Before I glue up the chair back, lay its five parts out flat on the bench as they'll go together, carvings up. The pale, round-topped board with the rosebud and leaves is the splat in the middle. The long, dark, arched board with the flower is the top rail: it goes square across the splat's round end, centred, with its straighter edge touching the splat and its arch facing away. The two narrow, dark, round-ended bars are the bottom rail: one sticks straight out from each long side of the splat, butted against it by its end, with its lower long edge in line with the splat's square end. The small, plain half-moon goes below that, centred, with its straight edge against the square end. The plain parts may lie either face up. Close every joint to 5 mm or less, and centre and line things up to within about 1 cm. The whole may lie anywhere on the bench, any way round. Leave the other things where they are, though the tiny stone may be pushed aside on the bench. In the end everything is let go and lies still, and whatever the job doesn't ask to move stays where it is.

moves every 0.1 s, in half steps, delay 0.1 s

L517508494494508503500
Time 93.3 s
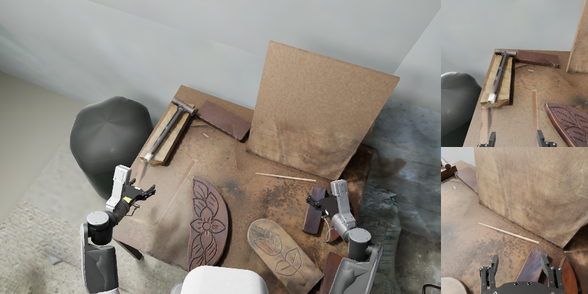C561 R601777357483558579598500521071e587770235 L443778365529559576594498466070e433766239

L534514485488516504500
L567526473481532511500
L594538463474546516500
L607544457471552522500
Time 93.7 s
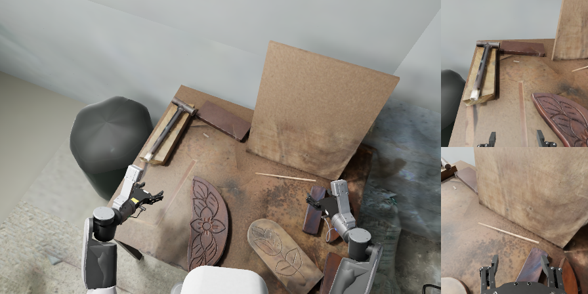C561 R601777357483558579598500521071e587770235 L457784359540570559584497446070e425762244

L607544457473552526500
L609544457476554528500
L607544457478554529500
L607542459482554531500
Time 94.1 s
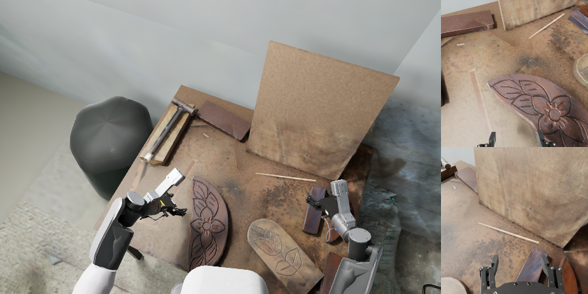C561 R601777357483558579598500521071e587770235 L480794348541587528558498419070e416754262

L609540459484554532500
L609540459489556536500
L612538462493556535500
L608538463495552535500
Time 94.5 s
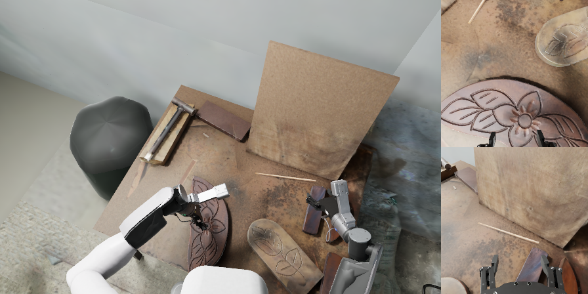C561 R601777357483558579598500521071e587770235 L502804339525597505523499403070e423747285

L604536463497550535500
L587528470500542528500
L566522481503534524500
L543516488504522516500
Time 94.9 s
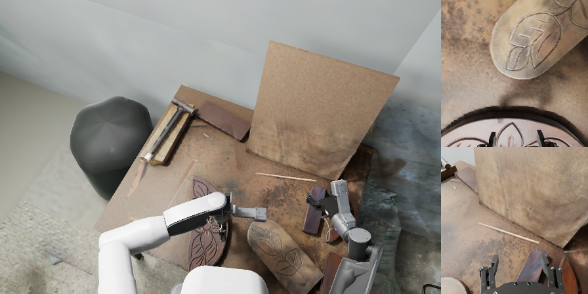C561 R601777357483558579598500521071e587770235 L519811332505600499493499400070e440741302

L529510492503514510500
L512504498501506506500e519480518
L506500499e508484511
L499498508
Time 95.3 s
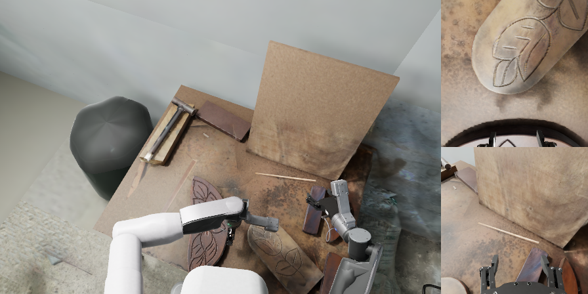C561 R601777357483558579598500521071e587770235 L523812330500600499486499401070e447738306

hold
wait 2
L500516502
L500534500
L499546496
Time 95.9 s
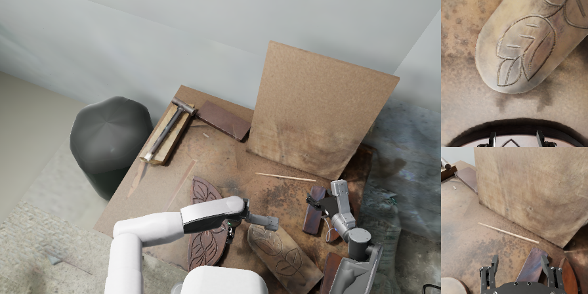C561 R601777357483558579598500521071e587770235 L523815331500600500486500401070e447738306

L501548494500502498500
L501536496e502500502
L501524494e503488510
L489508510
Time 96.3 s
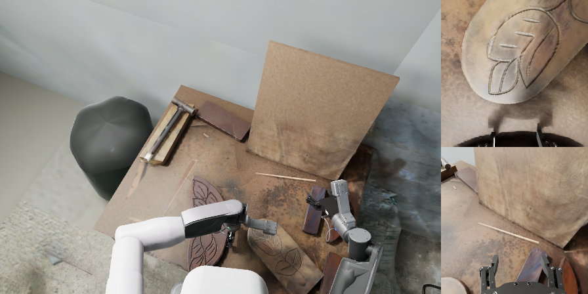C561 R601777357483558579598500521071e587770235 L524822330501600500486500401070e447741304

L488500504
L472496504
L458494506
L449496509e458478504
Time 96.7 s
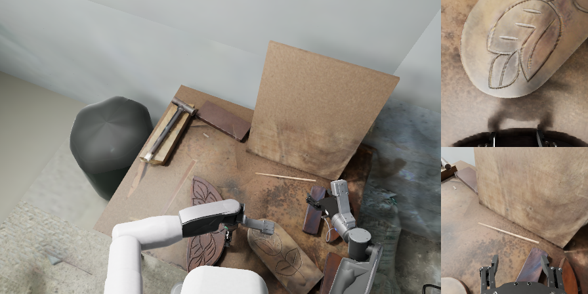C561 R601777357483558579598500521071e587770235 L519822331501600500485500401070e444739305

L447498509e458476504
L445500514
L445500512
L447500509
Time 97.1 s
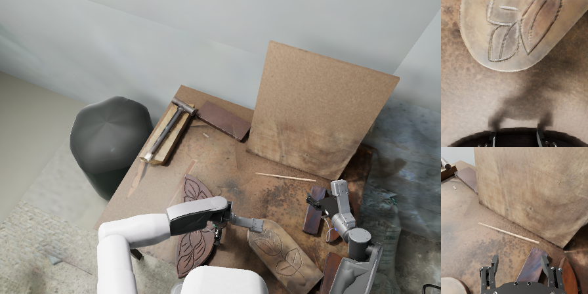C561 R601777357483558579598500521071e587770235 L510821332501600500485500401070e436736304

L447500509
L447500509
L447498509
L447498509e463476493
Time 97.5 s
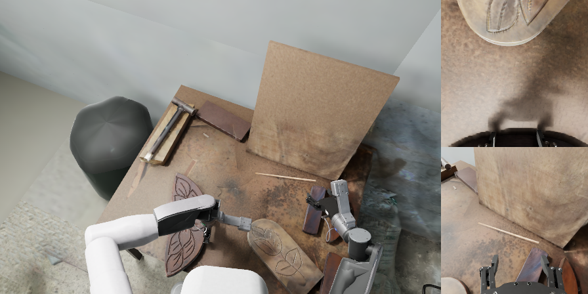C561 R601777357483558579598500521071e587770235 L500822333501600500485500401070e428733302

L447498509e465474493
L445498512
L445500512
L447500511
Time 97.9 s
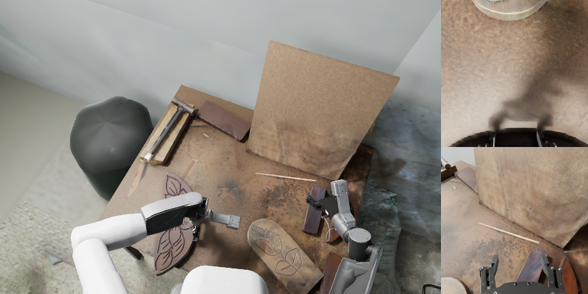C561 R601777357483558579598500521071e587770235 L490821335501600500485500401070e421729300

L445500512500496502500
L445500510
L447500509
L447500509
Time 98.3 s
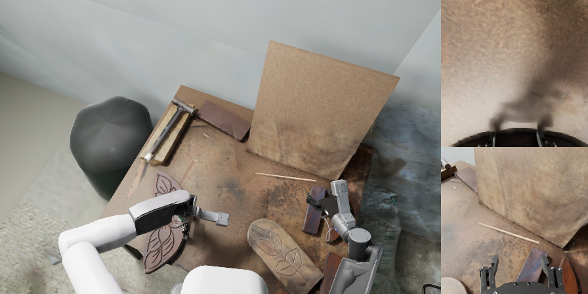C561 R601777357483558579598500521071e587770235 L480821337501600500486500401070e415727296

L447500509500496500500
L454500506
L463500507
L480500505
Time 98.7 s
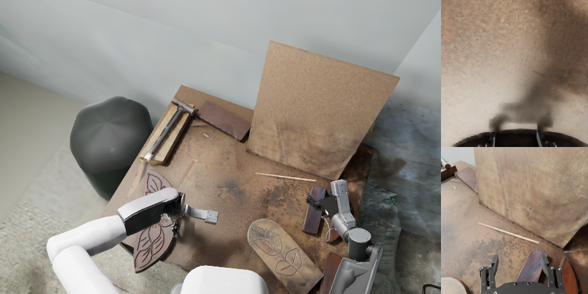C561 R601777357483558579598500521071e587770235 L472821338501600500487500401070e411725293

L490500503
L496500503
L496500503
L496500501
hold
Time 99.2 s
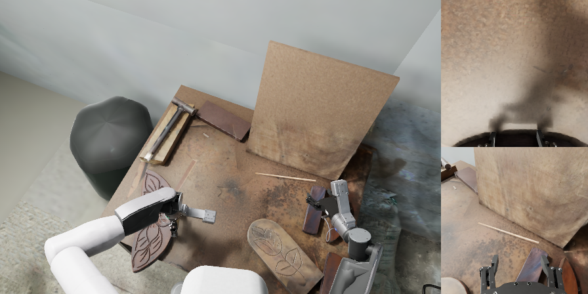C561 R601777357483558579598500521071e587770235 L471821338501600500488500401070e410725293

hold
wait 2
L508494499
L518490498
L516460498
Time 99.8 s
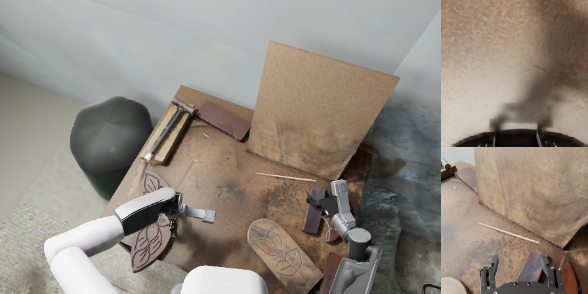C561 R601777357483558579598500521071e587770235 L471821338500600500489500401070e409723293

L512432498
L478438503501500492500
L450460501500498486500
L413486496498494482500
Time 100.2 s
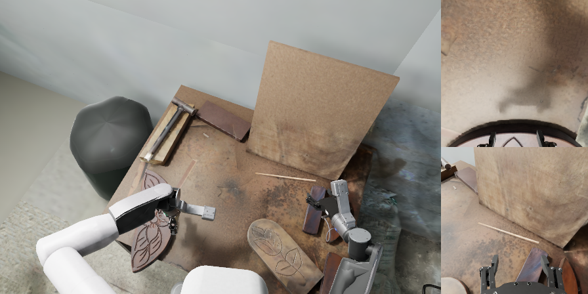C561 R601777357483558579598500521071e587770235 L467810338505600500488500401070e404719288

L400500494497496478500
L384510492497494476500
L380512492497492476500
L386512492497492480500
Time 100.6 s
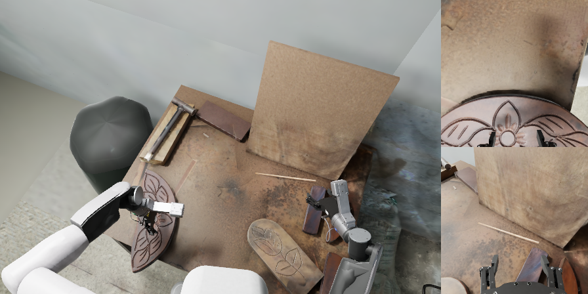C561 R601777357483558579598500521071e587770235 L447810337524597498491500400070e394714274

L398510492498494482500
L420508493498494484500
L434508493498494488500
L459506494497498490500
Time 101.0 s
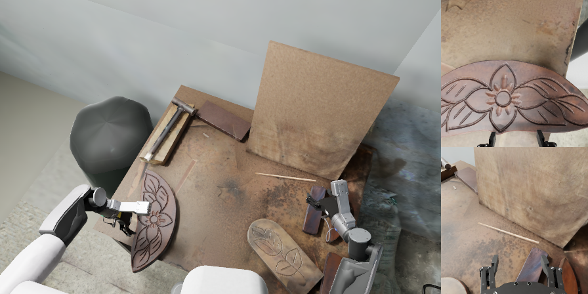C561 R601777357483558579598500521071e587770235 L430811336535594499494501400070e391711267

L471506496497500494500
L490504499
hold
L508500497
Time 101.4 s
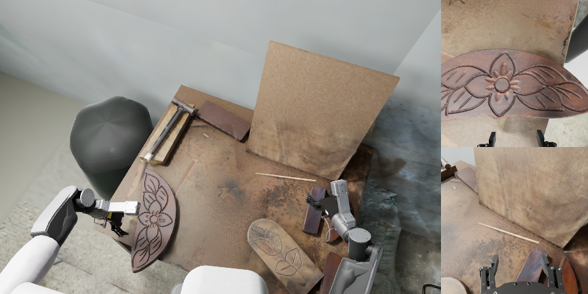C561 R601777357483558579598500521071e587770235 L425812336537593498495500400070e391711267

L508500497
L506500497
L504502499
L504502499
hold
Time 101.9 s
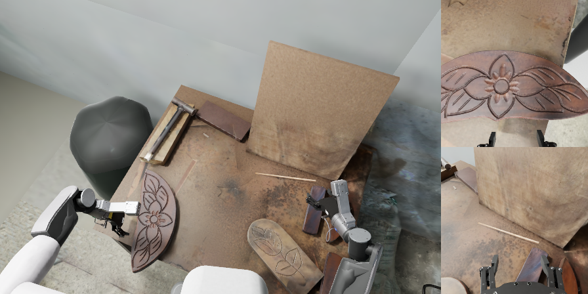C561 R601777357483558579598500521071e587770235 L426812336538593498494500400070e391711267

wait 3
L500516498
L500532498500498500500
L499542496
L497542494
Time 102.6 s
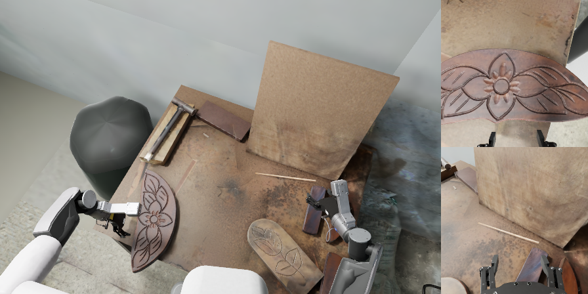C561 R601777357483558579598500521071e587770235 L426817336538593498495500400070e391713268

L497532496
L498524498
L504512499
L510502499
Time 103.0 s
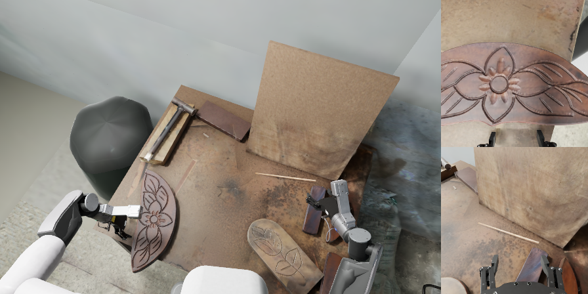C561 R601777357483558579598500521071e587770235 L426821335538593498495500400070e392715269

L525498494500492500500
L535496493500488500500
L540496486500486500500
L547496487500484500500
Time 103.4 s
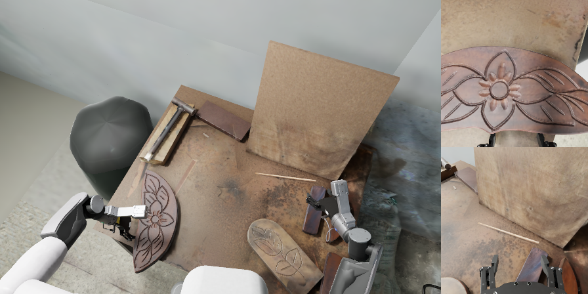C561 R601777357483558579598500521071e587770235 L433821334537593501504500400070e392714268

L549498487500484498500
L549498491500484498500
L549498491500484500500
L550496493500484500500
